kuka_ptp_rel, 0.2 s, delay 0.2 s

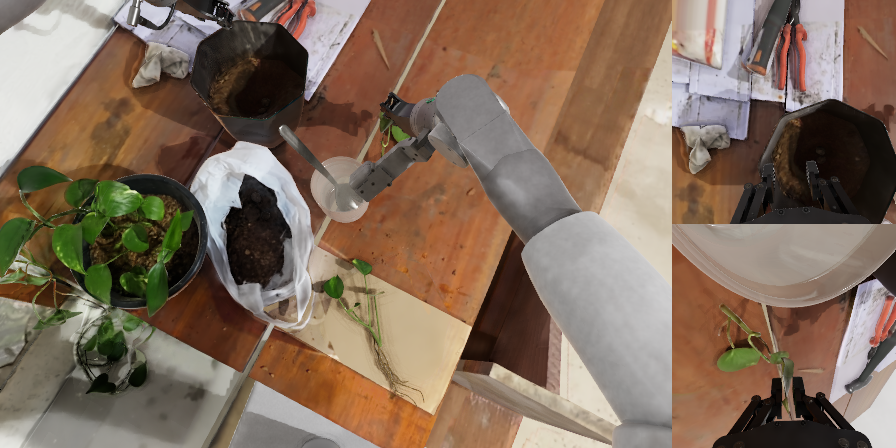R joints 83 -6 -116 -34 -10 -20 28, 623 103 80, 41 40 -82, 17 85 50, 10. L joints -114 48 124 -67 -131 54 22, 599 377 221, 44 0 -90, 1 -100 0, 32. Camera 217 48 769, 28 10 -95, 36 -93 0

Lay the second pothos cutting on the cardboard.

R: PTP_REL {A1 1.34, A2 0.71, A3 0.75, A4 -1.55, A5 0.37, A6 0.12, A7 1.23}
R: GRIP(6.8)
L: GRIP(32.3)
